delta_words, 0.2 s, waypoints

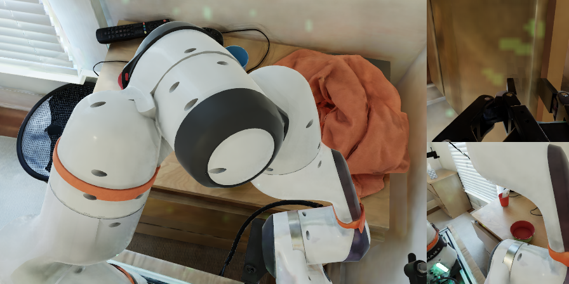R 189 1003 234, 11 80 58, 16 -59 79, 34. Camera 957, 0 91 42, 100 0 0

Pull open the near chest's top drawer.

R right 1 down 5 away 3 tipaway 0 open 1
